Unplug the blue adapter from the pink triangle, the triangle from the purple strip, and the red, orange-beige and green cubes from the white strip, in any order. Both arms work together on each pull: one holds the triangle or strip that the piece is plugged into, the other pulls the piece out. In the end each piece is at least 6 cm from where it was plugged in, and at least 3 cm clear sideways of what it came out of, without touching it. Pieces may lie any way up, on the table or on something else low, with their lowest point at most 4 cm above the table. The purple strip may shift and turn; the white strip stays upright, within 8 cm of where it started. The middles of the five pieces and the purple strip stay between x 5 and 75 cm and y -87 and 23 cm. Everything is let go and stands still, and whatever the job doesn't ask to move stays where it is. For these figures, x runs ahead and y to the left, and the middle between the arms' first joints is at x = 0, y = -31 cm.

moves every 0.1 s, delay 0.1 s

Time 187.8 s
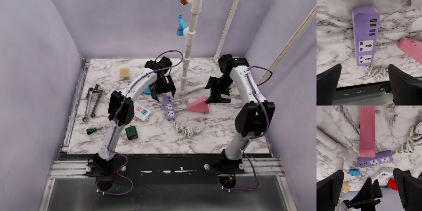C560 R564693377490600500485499401086 L508710385522597512594476524081

hold
hold
hold
hold
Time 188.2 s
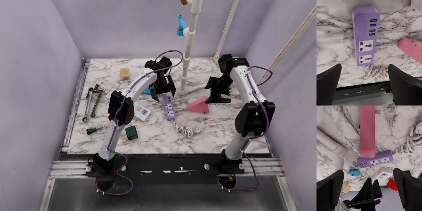C560 R564693377491600500485499401086 L508710385522597512594476524081

hold
hold
hold
hold
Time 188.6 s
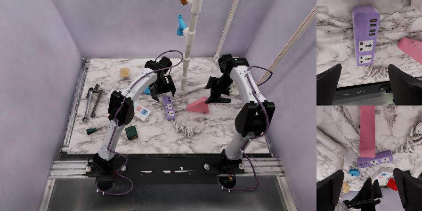C560 R564693377491600500485499401086 L508710385522597512594476524081

done
